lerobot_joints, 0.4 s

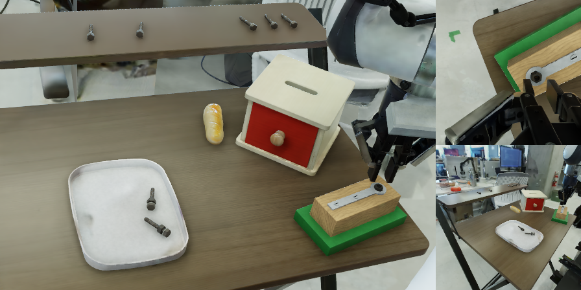R joints -11 32 -12 -114 10 146 -23, 557 -245 82, 0 -1 -100, 14 99 -1, 24. Camera -97 213 690, 74 -22 -63, -17 -98 15
{"j1.pos": -11.4, "j2.pos": 31.9, "j3.pos": -12.3, "j4.pos": -114.1, "j5.pos": 9.9, "j6.pos": 146.3, "j7.pos": -22.5, "grip.pos": 26}

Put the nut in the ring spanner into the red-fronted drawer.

{"j1.pos": -12.0, "j2.pos": 33.2, "j3.pos": -11.7, "j4.pos": -113.9, "j5.pos": 10.4, "j6.pos": 147.4, "j7.pos": -23.0, "grip.pos": 26}
